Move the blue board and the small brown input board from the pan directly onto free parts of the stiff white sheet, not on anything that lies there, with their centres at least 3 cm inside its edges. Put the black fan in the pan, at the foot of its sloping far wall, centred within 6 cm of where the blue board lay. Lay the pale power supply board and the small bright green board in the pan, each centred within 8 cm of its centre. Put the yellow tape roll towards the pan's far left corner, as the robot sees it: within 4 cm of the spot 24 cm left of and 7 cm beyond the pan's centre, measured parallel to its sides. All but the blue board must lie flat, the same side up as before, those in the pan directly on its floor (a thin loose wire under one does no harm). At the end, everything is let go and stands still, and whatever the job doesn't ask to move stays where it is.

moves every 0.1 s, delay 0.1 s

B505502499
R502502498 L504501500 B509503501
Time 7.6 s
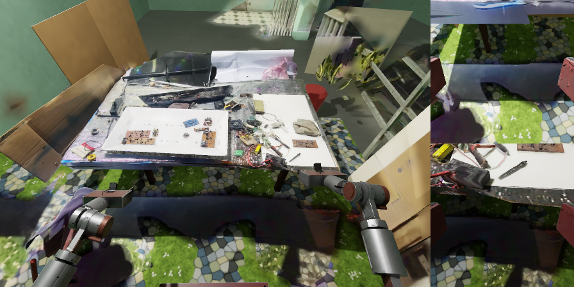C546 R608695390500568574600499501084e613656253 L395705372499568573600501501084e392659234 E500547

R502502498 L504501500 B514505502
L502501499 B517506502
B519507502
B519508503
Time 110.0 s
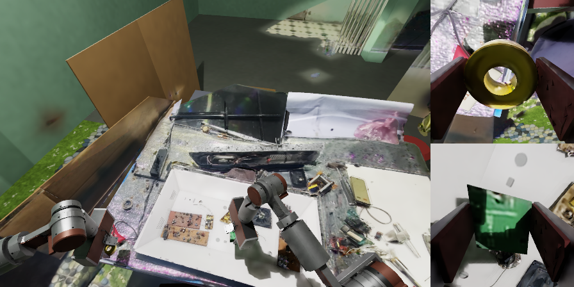C546 R519710325488599497475500597040e583652268 L405703311499600500498500400046e344636258 E500547

R499507510502497491490e500489527
R503506508502498493490e500491520
R503503506501498496490e501495511
R501501502e500498504
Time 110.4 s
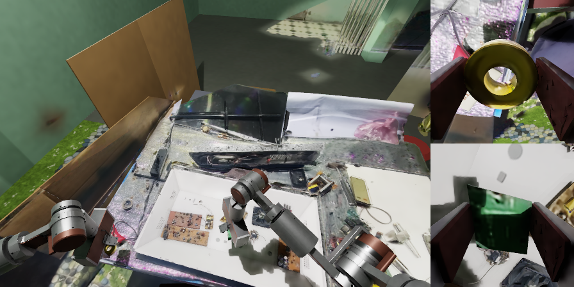C546 R518712328499600500470500596040e583648279 L405703311499600500498500400046e344636258 E500547

hold
hold
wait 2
L501501502e502501501
L505504510e507504505
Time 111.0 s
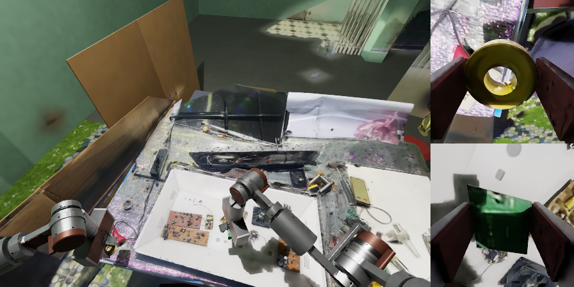C546 R518712329501600500470500595040e583647280 L405703311499600500498500400046e344636258 E500547

L510508520501499500490e515507511
L516512530e522509517
L522513538501501500490e530510523
L527512544e537509528
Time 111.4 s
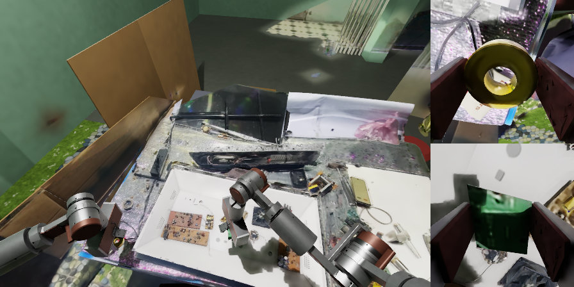C546 R518712329501600500470500595040e583647280 L409707319498600500500500400046e350638262 E500547

L533511548501501499490e542507532
L538508551502502499490e546504535
L543505551501502499490e550499538
L547501549500503499490e554494540
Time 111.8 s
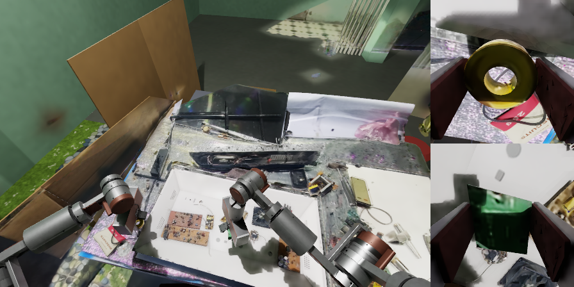C546 R518712329501600500470500595040e583647280 L424713341499600501497501400046e370641278 E500547

L549495547500505499490e555488539
L550491543500505499490e554484537
L549488538500505500490e553480534
L547485531500506500490e550477530
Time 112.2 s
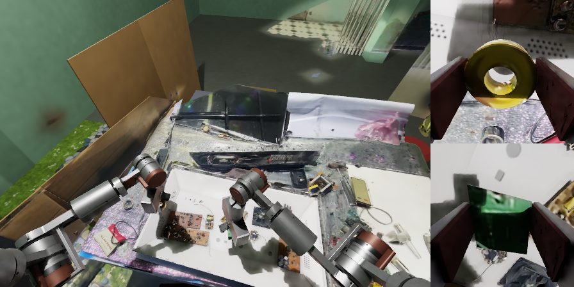C546 R518712329501600500470500595040e583647280 L444711361499600500490500400046e393636295 E500547

L543484525500506500490e544477525
L537485519500505500490e539478520
L531486515500504500490e532480515
L522489510500504500490e524484511
